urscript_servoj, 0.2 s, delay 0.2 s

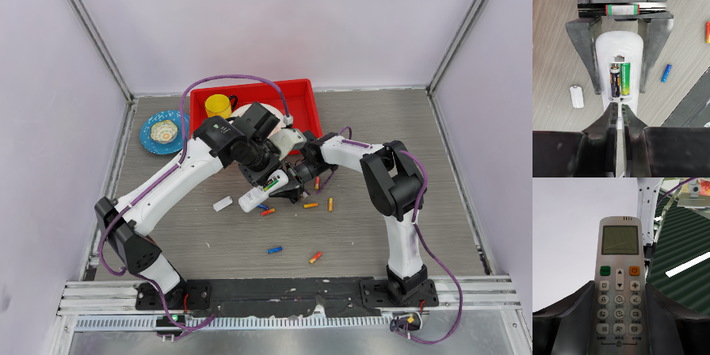R joints 31 120 80 -49 -84 91, 240 39 176, -51 86 -10, -86 -51 0, 47. L joints -46 93 99 -70 6 12, 235 48 232, 23 -39 -89, -86 -51 0, 5. Camera -176 18 947, 50 3 -86, -1 -100 -4
servoj([0.5359, 2.0976, 1.4021, -0.8579, -1.4644, 1.5826]) # right
rq_move(119) # right
servoj([-0.7986, 1.6159, 1.7300, -1.2199, 0.0978, 0.2144]) # left
rq_move(239) # left

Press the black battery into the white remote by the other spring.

rq_move(151) # right
servoj([-0.7703, 1.5359, 1.5949, -1.2090, 0.0935, 0.2414]) # left
rq_move(245) # left
